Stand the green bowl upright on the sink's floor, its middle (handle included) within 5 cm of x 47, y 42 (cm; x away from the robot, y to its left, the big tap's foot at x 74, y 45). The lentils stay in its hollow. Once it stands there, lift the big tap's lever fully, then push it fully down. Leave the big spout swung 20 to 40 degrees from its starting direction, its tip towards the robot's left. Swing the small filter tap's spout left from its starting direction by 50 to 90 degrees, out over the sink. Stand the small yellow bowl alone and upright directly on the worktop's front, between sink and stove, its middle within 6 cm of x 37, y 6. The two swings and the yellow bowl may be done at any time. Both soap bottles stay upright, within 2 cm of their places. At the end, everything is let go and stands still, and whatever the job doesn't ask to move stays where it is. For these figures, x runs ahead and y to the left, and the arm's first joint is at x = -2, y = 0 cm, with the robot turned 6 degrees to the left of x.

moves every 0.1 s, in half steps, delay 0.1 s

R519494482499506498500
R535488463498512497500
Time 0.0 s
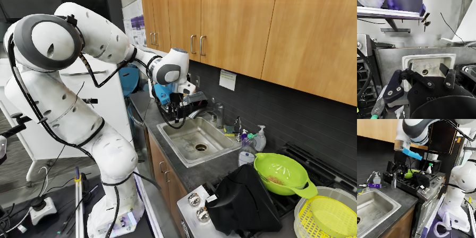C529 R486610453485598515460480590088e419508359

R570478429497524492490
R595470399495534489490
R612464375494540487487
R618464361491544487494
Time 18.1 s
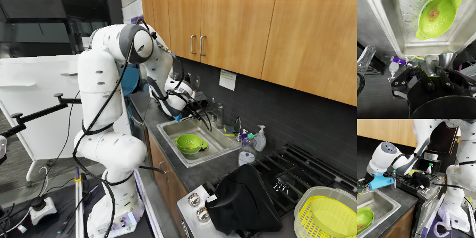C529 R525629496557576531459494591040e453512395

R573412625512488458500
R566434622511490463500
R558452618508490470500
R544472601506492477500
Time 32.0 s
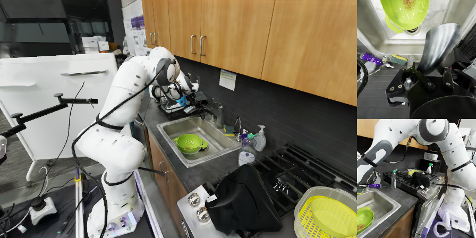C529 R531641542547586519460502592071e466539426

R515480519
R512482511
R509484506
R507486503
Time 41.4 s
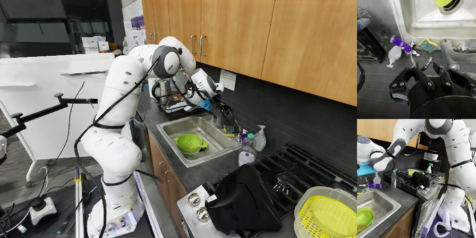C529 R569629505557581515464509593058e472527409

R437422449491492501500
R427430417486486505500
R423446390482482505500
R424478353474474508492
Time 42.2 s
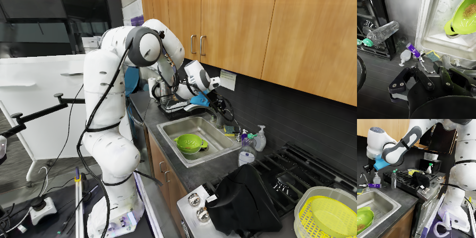C529 R556620479551586508446524580052e459513391

R458534307471460511500
R476530309472460510495
R490526312472460510500
R508518316475462510494
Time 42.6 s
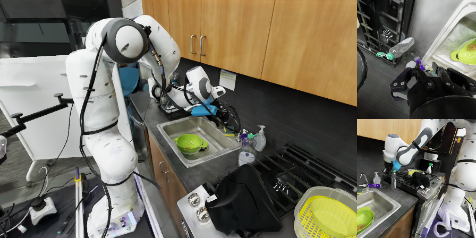C529 R553626451544590501430534562045e453509381

R521512321475462510500
R540502330477462509494
R553498336479462508500
R565492342477464506500
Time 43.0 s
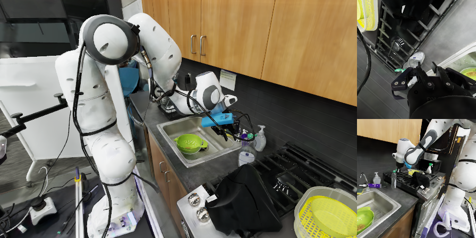C529 R558628423539592494417538542039e450507374

R573490346477466506500
R581486351477468506500
R592484352477470506500
R598488351476472507496
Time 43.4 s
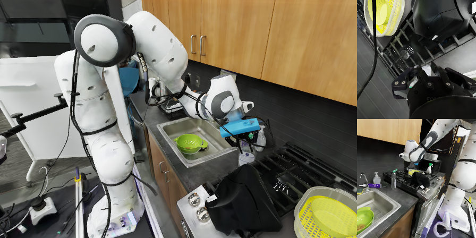C529 R569626399537592489410538521038e452507371

R601494348476472507500
R600500347475474506495
R598504343475474506500
R593510340475476506500
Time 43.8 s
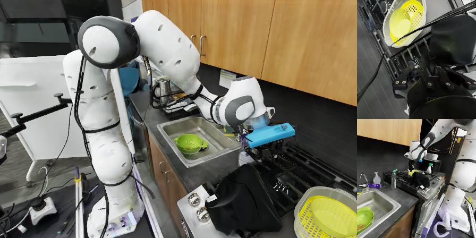C529 R582623376535592483407536502033e458509370

R589512338476476504500
R579516347478478503500
R571518357481480501500
R558518384486484500500
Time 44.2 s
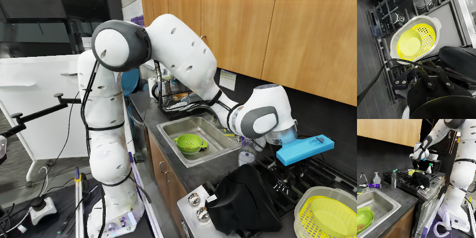C529 R592625352533591477406531486033e466511370

R547518403489488498500
R536512440492494496500
R527506469497496495500
R521502485498500494500
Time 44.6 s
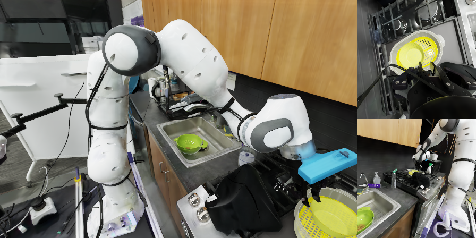C529 R596627339533591474406528479033e473514369

R519498492500500493500
R516498491500500493500
R514498492500502493500
R510500490
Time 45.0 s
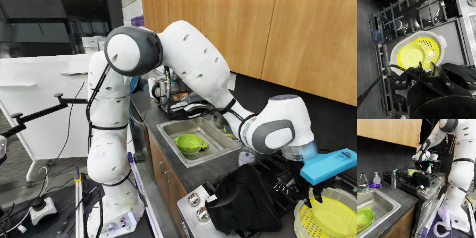C529 R597627339534590474407529478033e473515369

R508500490
R505500494
hold
hold
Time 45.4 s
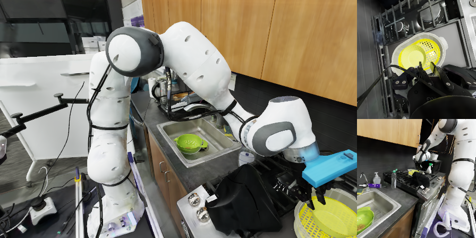C529 R598627337535590473407530478033e474515369

hold
R498500504
R498500504
hold
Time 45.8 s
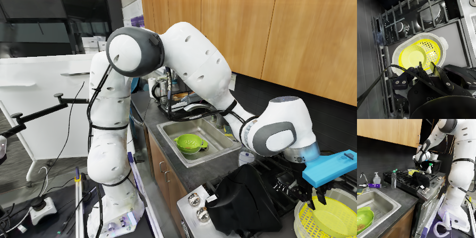C529 R599627337536590473407531479033e474515369

hold
hold
hold
hold
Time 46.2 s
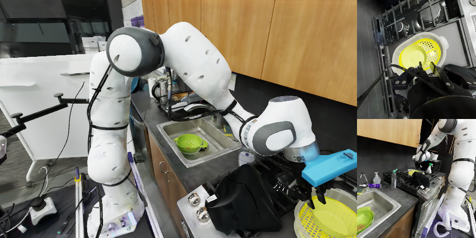C529 R599627338536590473407531479033e475515369

R498518487501494502500
R500534476501490502500
R508558465501486502500
R513578459501484502500
R517578469501486502500
R518570477501488502500
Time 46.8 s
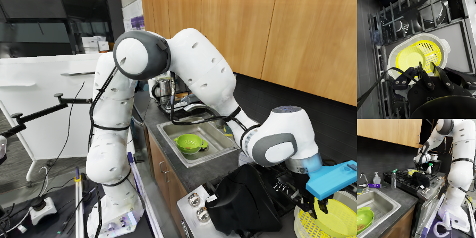C529 R599636332536590475408530475033e480518369

R521550488502492499500
R524534493502492499500
R520518498502494499467
R516506499502494499467
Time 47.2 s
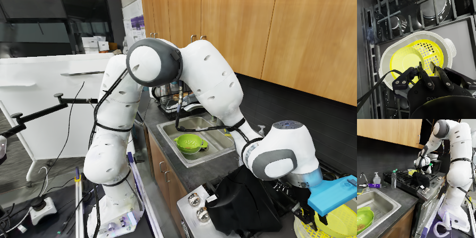C529 R600643331536590475408529473031e485521368

R512500499502496499470
R510498500502496499480
R507500500502496499490
R506500501503496500495
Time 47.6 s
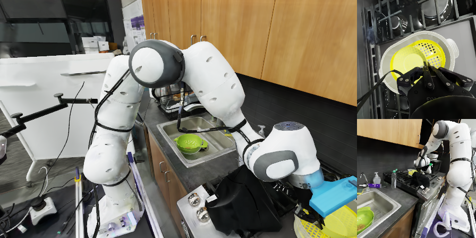C529 R602643331537590475409530472005e486522368

R504502499502496499495
R504502499500496500495
hold
hold
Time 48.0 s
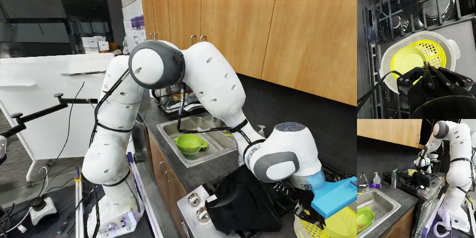C529 R602643330537590477409530471005e486522367

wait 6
R498478501
R498454504
R493416515
R486382525
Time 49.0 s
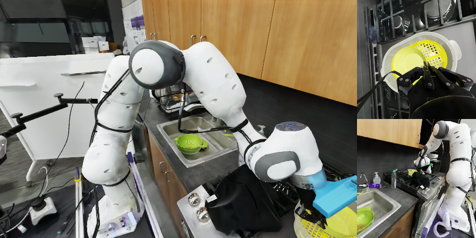C529 R603642330538589477410531470005e485522367

R474378536
R464388542
R462424529
R463458514
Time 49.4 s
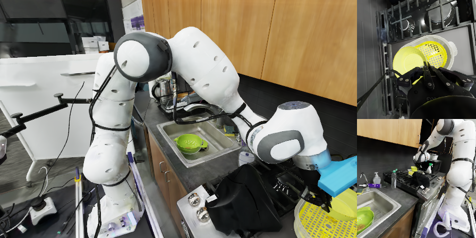C529 R604627336539589478410532469005e478517367

R465482502499506506495
R468492496498506504495
R471492496498506504495
R473490497500506503495
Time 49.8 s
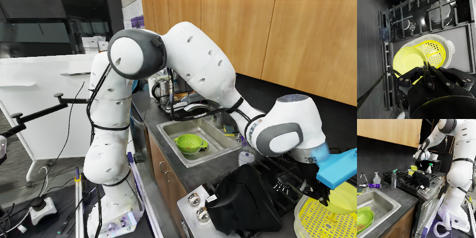C529 R603625337539590478410531469005e475516367

R476488497
R481486501
R488490501
R494496502
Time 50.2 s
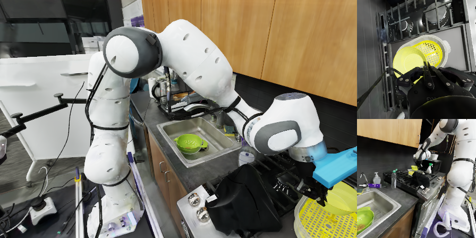C529 R600623336537590477409530471005e474515367

hold
R503504500
R504504499
R506502498
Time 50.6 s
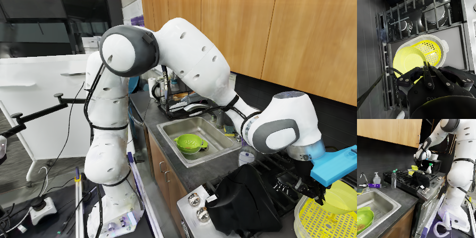C529 R599623337537590477409530471005e472514367

R506502498
R506502498
R506502498
R506502498
R506502498
R492494523499502498495
R479488547499504498495
R452476588500508500495
R423466617501510502495
R400458636503514500495
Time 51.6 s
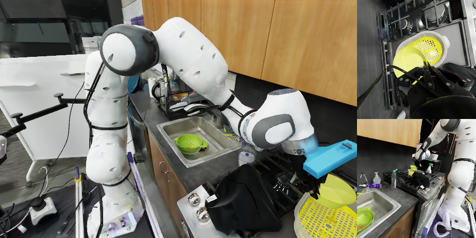C529 R597622346536590475408530474005e468512369

R385454642503516500495
R375460642503518500495
R372466641503518500495
R368478639502520499495
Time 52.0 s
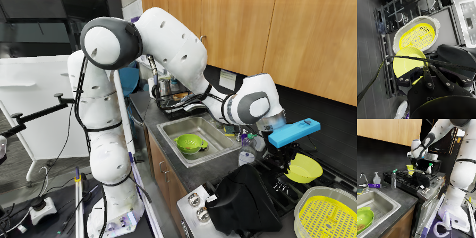C529 R585617366534590472406529481005e458509369

R367486635502522499495
R363500628502526499495
R362510621502526499495
R360524610499528498495
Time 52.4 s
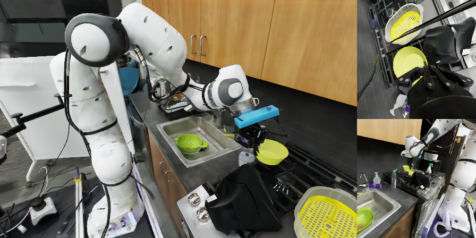C529 R568617387530590469405530492005e448506369

R358534604499528498495
R357546595499528498495
R355554592500528500495
R355566582501526502495
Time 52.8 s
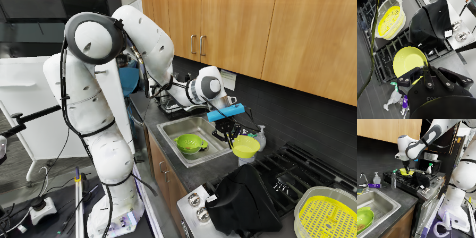C529 R548623405527590465405531505005e443506371

R353576576501526502495
R358594563501524502495
R366612553502522503495
R382634537501518504495
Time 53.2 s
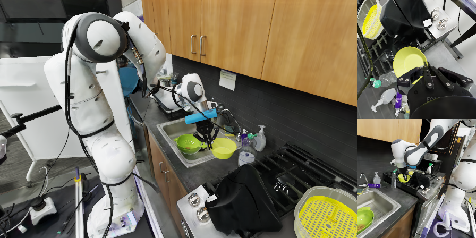C529 R528634417524589461407532516005e443506375

R397652528503516505495
R421656516503512505495
R442654509502508503495
R463630504
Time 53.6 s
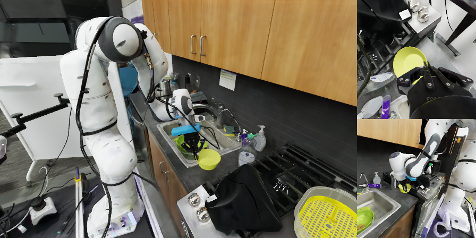C529 R514654420520589460408531524005e450508382

R475608506
R487578506
R497556510
R504534509
